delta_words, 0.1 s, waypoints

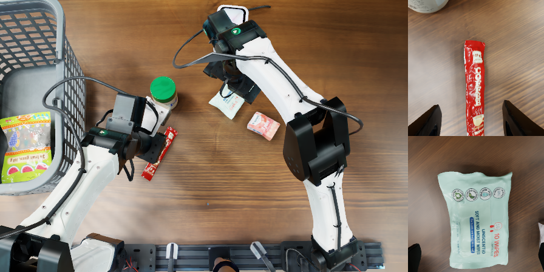R 74 819 395, 6 99 12, 81 2 -59, 101. L -129 821 244, 22 93 30, 89 -6 -46, 48. Camera 904, -1 95 30, 100 1 0

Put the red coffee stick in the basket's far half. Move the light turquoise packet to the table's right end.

R left 1 down 9 near 4 tipnear 1 tipright 1 L right 2 down 19 near 11 tipnear 3 cw 1 close 1
